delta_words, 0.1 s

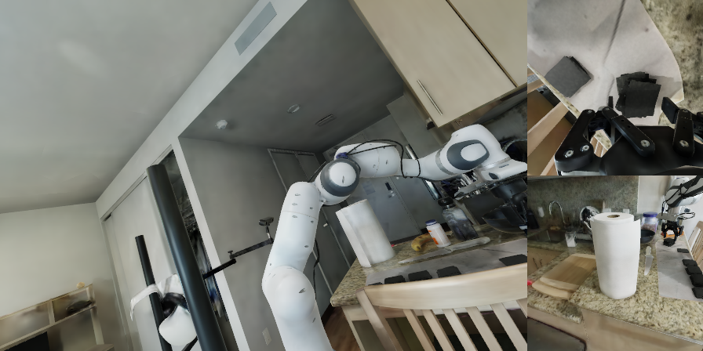R 723 303 631, -1 100 -3, 96 1 28, 74. Camera 346, 9 -22 97, 93 38 0

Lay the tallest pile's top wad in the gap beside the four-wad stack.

R right 1 away 1 tipaway 2 cw 1 close 1
